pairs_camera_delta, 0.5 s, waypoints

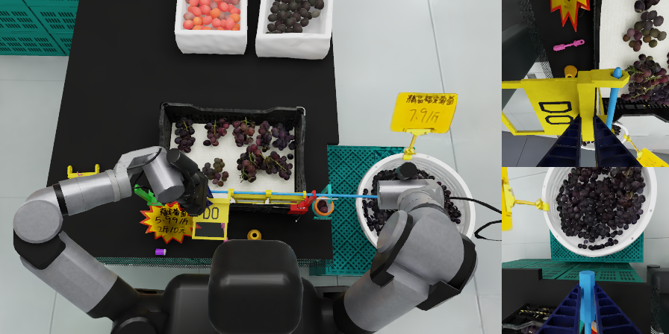R 418 90 1105, 31 9 95, -3 100 -8, 17. L -120 98 1100, 26 30 92, 5 -95 30, 15. Camera 1394, 2 -29 -96

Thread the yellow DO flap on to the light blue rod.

R: position x=+0 y=+0 z=+0 rotation rx=+0.0 ry=-0.1 rz=+0.0 grip=-17 | L: position x=+13 y=+0 z=+0 rotation rx=+0.1 ry=+0.1 rz=-0.1 grip=-15
